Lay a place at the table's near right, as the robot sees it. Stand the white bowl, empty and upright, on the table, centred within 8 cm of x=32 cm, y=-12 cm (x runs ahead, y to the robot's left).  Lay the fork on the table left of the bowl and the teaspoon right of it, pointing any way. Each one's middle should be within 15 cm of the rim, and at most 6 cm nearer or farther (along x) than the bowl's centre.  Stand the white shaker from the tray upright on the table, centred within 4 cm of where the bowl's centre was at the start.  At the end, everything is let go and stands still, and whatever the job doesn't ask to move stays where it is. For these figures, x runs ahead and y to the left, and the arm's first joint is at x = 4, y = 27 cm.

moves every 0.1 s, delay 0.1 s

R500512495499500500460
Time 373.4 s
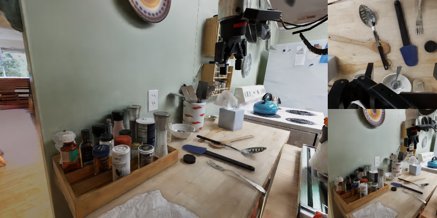C512 R559497388516598515420522444088e656410329

R500524490498500500460
R500548480495499501460
R499567472492499502461
R499581467489499503471
R500587466487498503481
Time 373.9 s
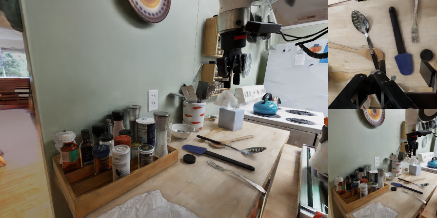C512 R559510382516598510421518442050e655409331

R501590467486498503491
R502590468485498503500
R502588472486498503500
R502586475487498502500
R502573481490498501500
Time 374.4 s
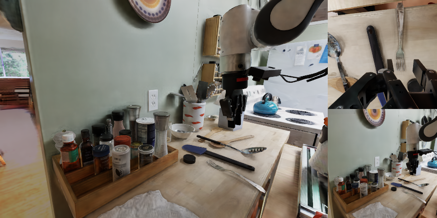C512 R561545370511599493422504437035e641405343

R501561485492498501500
R498539490494499501500
R496521494496500501500
R495508497
R494500499
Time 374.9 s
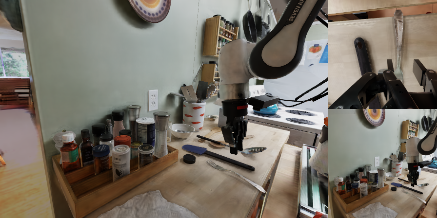C512 R563560366512598486423501436035e626405353

R493497500
R493497500
R494498500
R496499500
R499500500
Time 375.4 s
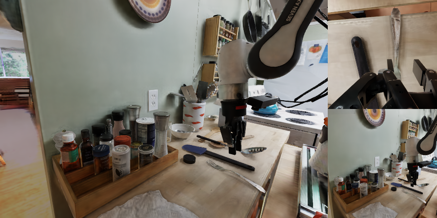C512 R561560366511598486423499436035e625405354

R500500500
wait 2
R503513498
R505525496500499500500
R508538494500498500500
R511547493
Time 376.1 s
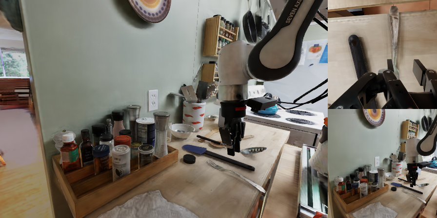C512 R561562366509599486423498436035e622406356

R511546494
R510541494
R507532496
R505525498
R503516500
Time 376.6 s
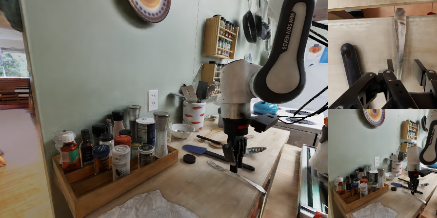C512 R564575363510598486425498434035e609410365

R501509500
R499505501
R499503501
R499502501
R500502501
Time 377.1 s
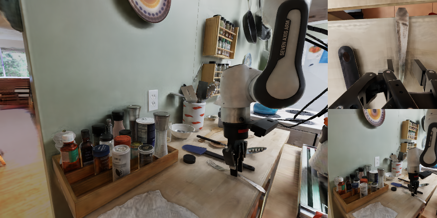C512 R564578363510598485424498434035e606412367

R501502501501500499464
R501502500501500499464
R501502500500500499467
R500501500500500499477
R500490500500500500487
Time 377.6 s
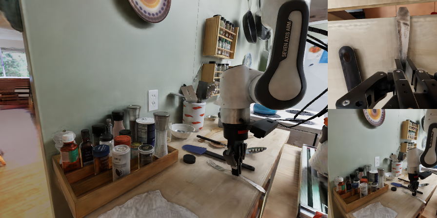C512 R564578363511598486424499435011e605412367

R500480500500500500491
R500462500500500500491
R501446501500500499491
R503441503
R505443504
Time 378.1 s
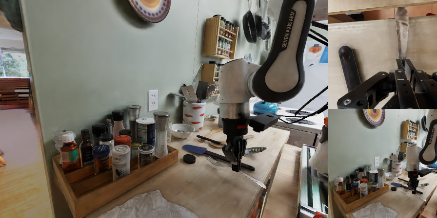C512 R562572362511598485423499436009e611410363

R507458504
R510474502
R512486501
R513493499
R512495498
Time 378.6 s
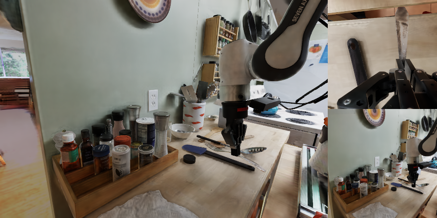C512 R561561364511599487423500436009e625405353

R511495498
R509495499
R506495501
R503497502
R501498502
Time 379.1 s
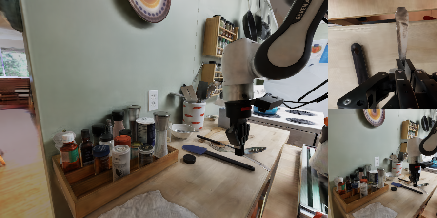C512 R564560363512598486424500435009e627405352

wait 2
R499502500
R499502499
R499502499
R499502499
R499502499
R499502499
R499502499
R498502499
R498501499
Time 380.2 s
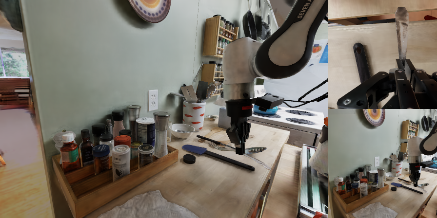C512 R565560363512598486424500435009e628405351

R497500500
R497500500
R496500500
R497500500
R497500500
hold
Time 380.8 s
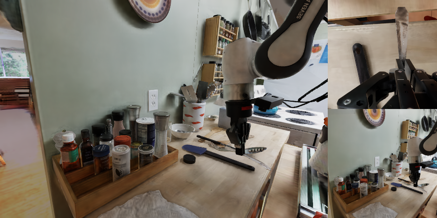C512 R564560363512598486424500435009e627405351

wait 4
R505498513
R509496525
R518492548500499501491
R527488566
R538486579501497500491
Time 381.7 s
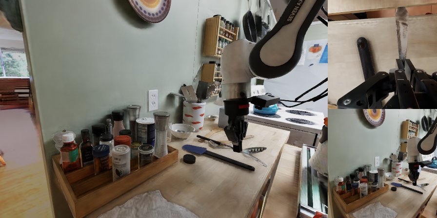C512 R565559370510598485424498435009e627405353

R547485582501497499491
R554485579501496498491
R557486575501496498491
R560488571500496498491
R562490568500496498491
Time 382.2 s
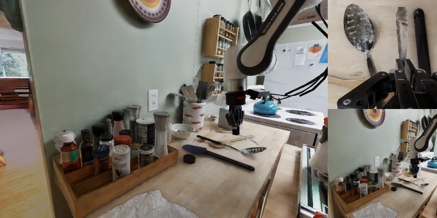C512 R580556401510599487425499434009e631404357

R564493565499495498491
R566495563499495498491
R568500559498495498491
R571504556498496498491
R573509553498496498491
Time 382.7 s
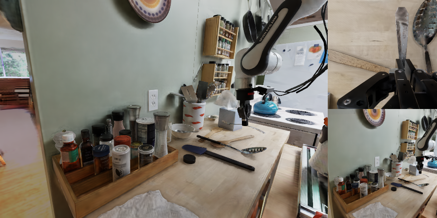C512 R606555428511599488428499431009e634405364

R574511552498496498491
R574515552499496499491
R574518553499497499491
R567527549
R561536545
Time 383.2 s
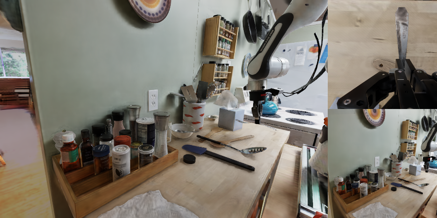C512 R632558445511599487429499430009e635407375

R544542534500497498491
R530546525500497499491
R515542516
R506536510
R501526507
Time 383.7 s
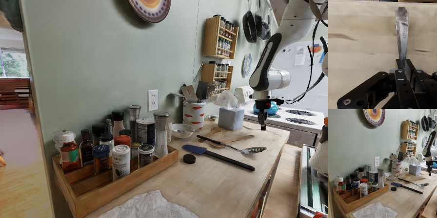C512 R647572454512598487430499429009e635414394

R498519506
R497510505
R497504505
R497501504
R497501503
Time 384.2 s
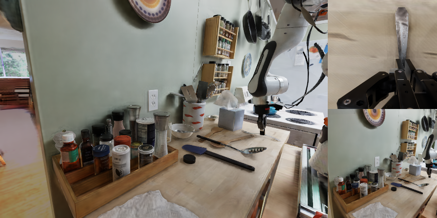C512 R648578455513598487430499428009e634418401

R497501503501500501521
R497501503501500501521
R497501502500500501520
R499500501500500500511
hold
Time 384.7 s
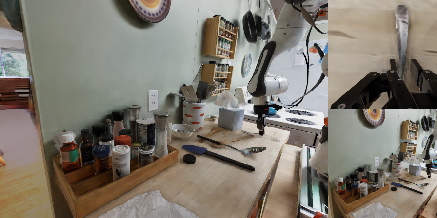C512 R647578456512598487430499428029e634418401

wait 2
R500486499
R499473499
R486451497499502502500
R473432493498505504500
R447433487498510508500
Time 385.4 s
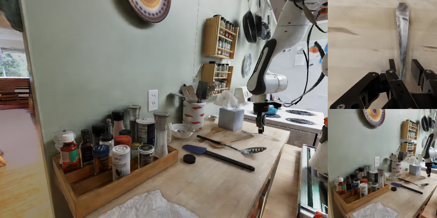C512 R646574457511599487430499429030e634416397

R425441482498514511500
R410461476497519513500
R404478471496521515500
R405489470495523516500
R407493471494524517500
